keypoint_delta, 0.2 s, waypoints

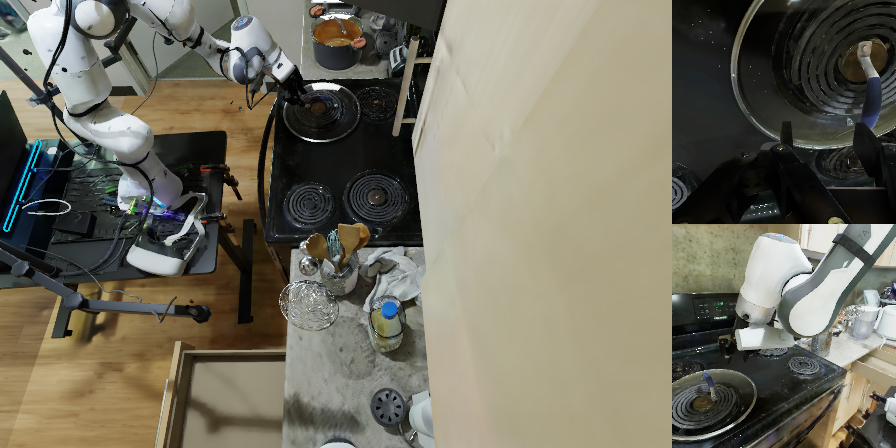R -133 968 982, 40 91 9, 11 -15 98, 48. Camera 1117, -1 90 44, 100 1 0

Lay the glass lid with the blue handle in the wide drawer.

R504500537502495485502505487
